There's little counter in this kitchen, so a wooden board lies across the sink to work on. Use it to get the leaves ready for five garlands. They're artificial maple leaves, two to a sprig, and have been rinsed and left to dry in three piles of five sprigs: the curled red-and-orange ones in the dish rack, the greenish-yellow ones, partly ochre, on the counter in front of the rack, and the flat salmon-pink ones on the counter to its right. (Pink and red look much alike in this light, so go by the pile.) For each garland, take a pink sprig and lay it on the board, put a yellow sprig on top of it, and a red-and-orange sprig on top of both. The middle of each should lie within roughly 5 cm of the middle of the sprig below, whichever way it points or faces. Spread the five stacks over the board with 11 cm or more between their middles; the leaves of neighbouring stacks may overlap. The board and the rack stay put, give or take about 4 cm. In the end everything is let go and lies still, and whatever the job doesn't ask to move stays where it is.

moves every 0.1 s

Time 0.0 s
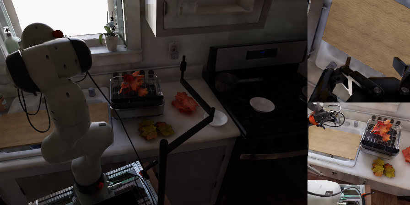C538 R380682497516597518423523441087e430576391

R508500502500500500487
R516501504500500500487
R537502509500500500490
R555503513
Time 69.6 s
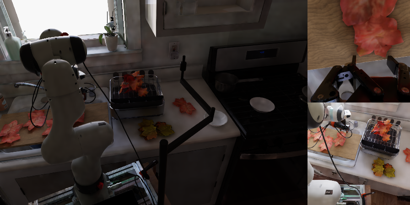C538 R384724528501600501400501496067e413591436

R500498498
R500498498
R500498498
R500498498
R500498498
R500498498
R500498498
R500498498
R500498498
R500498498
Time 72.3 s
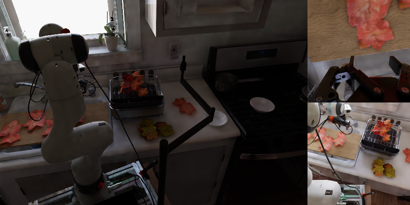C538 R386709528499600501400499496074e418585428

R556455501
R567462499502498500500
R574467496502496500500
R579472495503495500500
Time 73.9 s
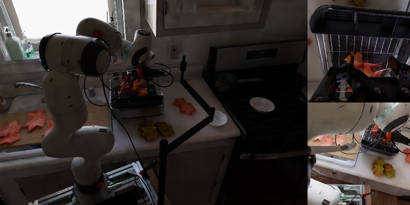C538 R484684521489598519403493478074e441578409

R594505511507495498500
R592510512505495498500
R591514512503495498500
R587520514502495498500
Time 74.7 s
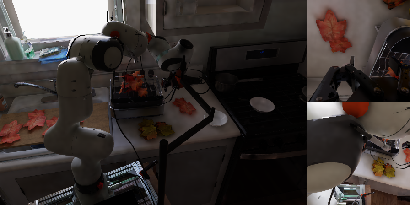C538 R529692522487595529405496470074e451588431

R558550541499496498500
R553554550498496498500
R550556557498496498500
R544552558498497498500
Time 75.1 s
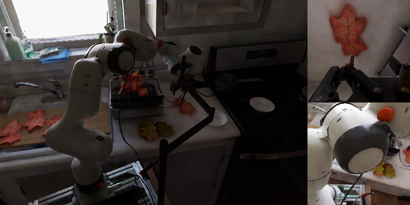C538 R541705533487595528405496468074e460601445

R539547557499497498500
R532538548
R525529540
R518519528
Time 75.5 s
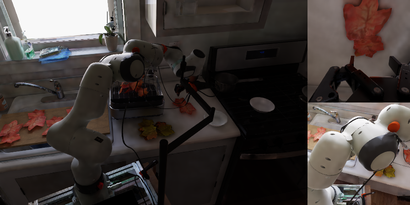C538 R548715544487595528407498464074e467615453

R512511519
R508507513
R505506510
R504506509
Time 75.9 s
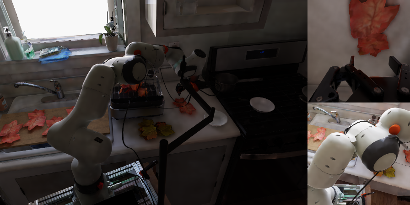C538 R550715546487595528407498464074e469619454

R504508508
R503508507
R503507505
R502503503
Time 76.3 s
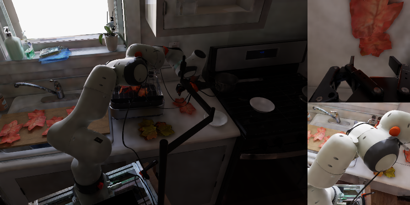C538 R551718548487595527406498465074e470621455

hold
R500497500
R499497499
R499498498
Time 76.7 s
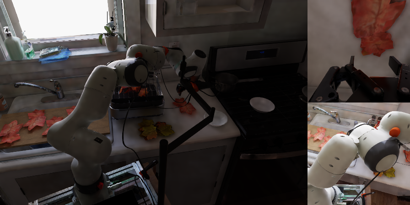C538 R551717548488595527406498466074e470622456

R498499498
R498499498
R498499498
R498499498
R498499498
R498499498
R495502502498500500500
R492505507
R486512514492501497500
R482519521487501495500
R485528521484500493500
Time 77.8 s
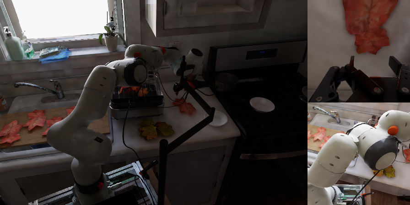C538 R547719550486596524406495467074e469623457

R491535519484500491500
R501538513488500492500
R507537508492500493500
R511529504495499495500
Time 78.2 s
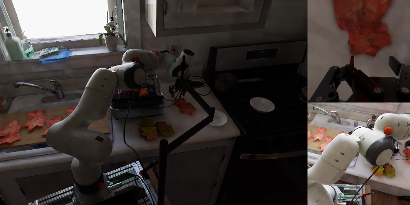C538 R541729555490599513406495467074e468632462

R512522502496499495500
R512513503497499495500
R511508503498499496500
R510505503498500496500
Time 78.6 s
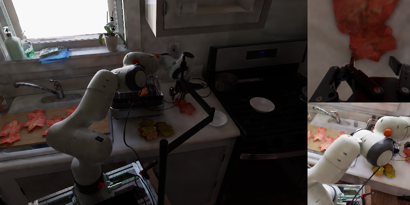C538 R542732555490599512406495467074e468635463

R509504503498500496500
R508504502498500496500
R508504502498499496500
R507505502498499497467
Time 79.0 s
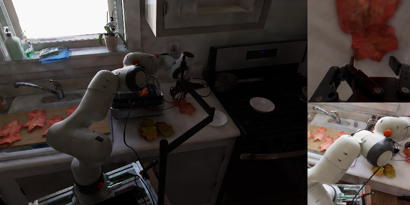C538 R543732555492599511406496467074e469636463

R505504501499499498467
R503503501499500499470
R501501500500500499479
R501499500500500500487
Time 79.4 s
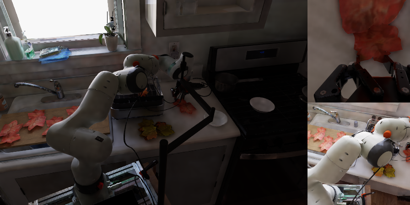C538 R544733556494599510406498467053e469638463

R500499499500500500488
R500499499500500500488
R499499499500500500488
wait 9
R499493499
R499488499
R498477496
R498468492
